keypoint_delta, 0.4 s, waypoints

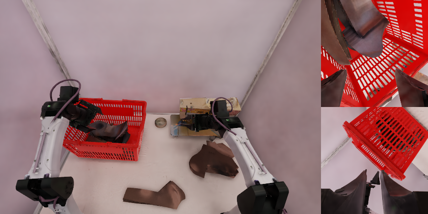R 118 583 477, -56 62 55, 4 68 -73, 20. L -326 575 482, -5 82 56, 42 -50 76, 72. Camera 878, 0 71 71, 100 0 0

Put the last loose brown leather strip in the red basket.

R500500500500497504500503497 L501504505503491505502492519
